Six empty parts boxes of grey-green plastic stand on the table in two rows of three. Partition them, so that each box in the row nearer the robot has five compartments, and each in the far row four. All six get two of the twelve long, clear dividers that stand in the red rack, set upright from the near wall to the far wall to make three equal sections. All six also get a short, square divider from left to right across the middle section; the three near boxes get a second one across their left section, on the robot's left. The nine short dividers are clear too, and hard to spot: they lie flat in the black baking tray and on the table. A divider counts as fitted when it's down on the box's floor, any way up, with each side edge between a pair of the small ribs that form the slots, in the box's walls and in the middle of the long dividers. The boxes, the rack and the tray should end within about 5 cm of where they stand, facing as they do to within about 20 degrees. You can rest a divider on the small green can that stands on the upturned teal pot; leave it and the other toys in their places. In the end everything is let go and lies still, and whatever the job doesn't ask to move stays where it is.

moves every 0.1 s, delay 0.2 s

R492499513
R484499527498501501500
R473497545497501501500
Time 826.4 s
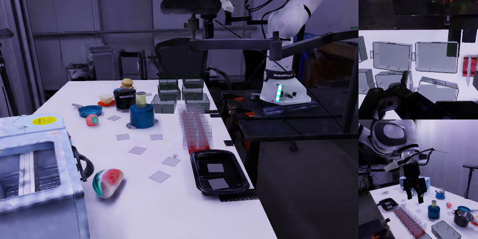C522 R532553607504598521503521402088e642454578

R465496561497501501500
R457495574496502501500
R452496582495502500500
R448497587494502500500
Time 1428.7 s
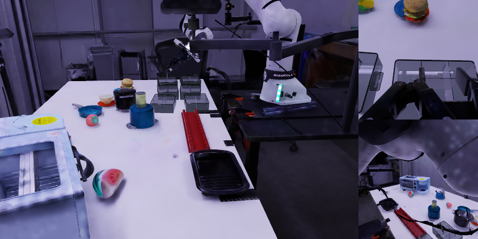C522 R478609708425565491485497599048e554488629

R498519502499499500490
R497516503
R496516505
R495516506499498501490
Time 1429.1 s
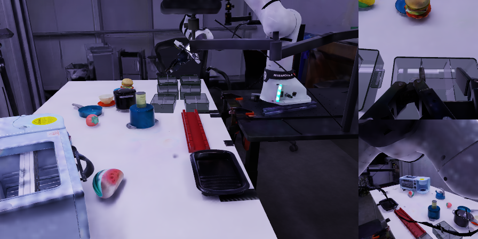C522 R478611707425566490485498599048e554489629

R495515507
R494516507
R495516507498498501490
R494514506
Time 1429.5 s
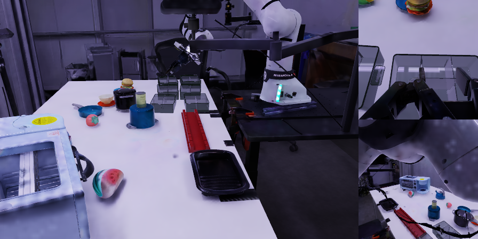C522 R479613706426566489485499599048e553490630

R494512506
R494510505
R494509505
R495508505
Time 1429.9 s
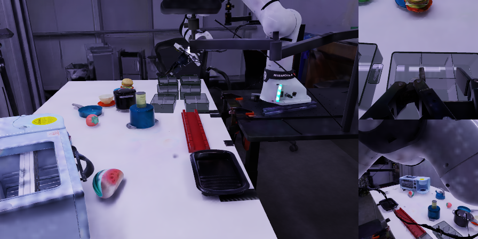C522 R479615707426567489485499599048e553492631

R495508505
R496507505
R497506504
R498503502
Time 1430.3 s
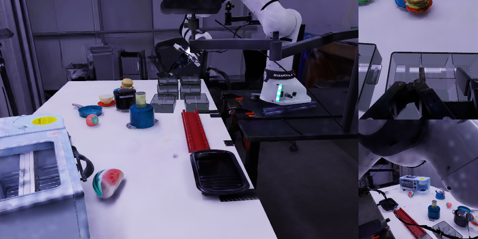C522 R478616707426566488484500599048e553493631

hold
R499498499
R500497499
R500497499
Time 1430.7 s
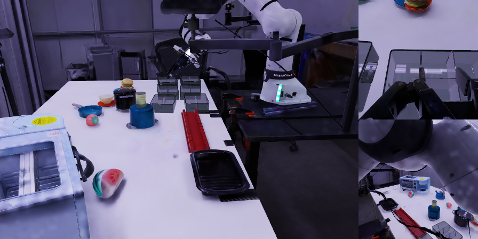C522 R477618708425565487483500599048e552496633

R501498498
R501498498
R501498498
R501498498
R501498498
R501498498
R501498498
R501498498
R501498498
R501498498
R501499498
R501499498
hold
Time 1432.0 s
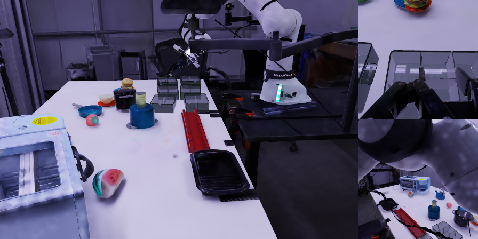C522 R477617708425565487483500599048e552496633

R502501499
R503501500
R503501501
R502501501
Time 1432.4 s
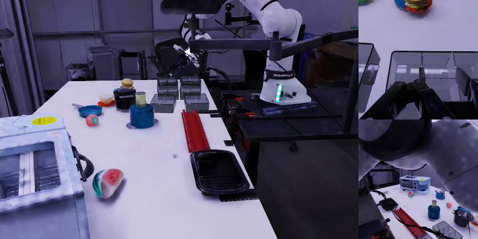C522 R477617708425565487483500599048e552495632

R502501501
R502501502
R502501502
R501501502
R501501502
R501501502
R501501502
R501501502
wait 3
R500501500501500500514
R500501500500500500514
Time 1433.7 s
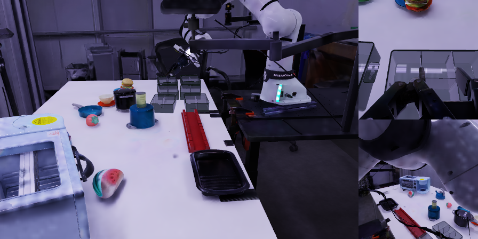C522 R478617708426566487483500599048e553495632

R500501500500500500514
R500500500500500500507
R500500500
hold
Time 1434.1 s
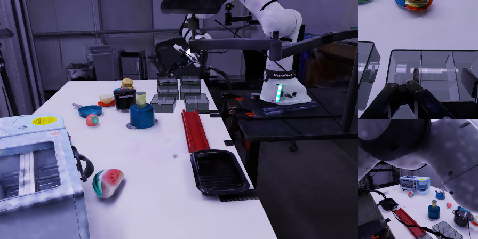C522 R478617708426566487483500599062e553495632

hold
hold
hold
R500500500
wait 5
R502493496501500498500
R504486491501500496500
R508474483502501492526
R510464476502501489526
R512452467502502484524
R515443461502503481515
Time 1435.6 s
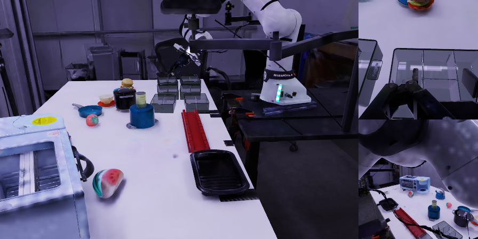C522 R479615707428568487482499598069e553491630

R519435454503504476506
R522429449504505472500
R525425446504505470500
R525423444504505469500
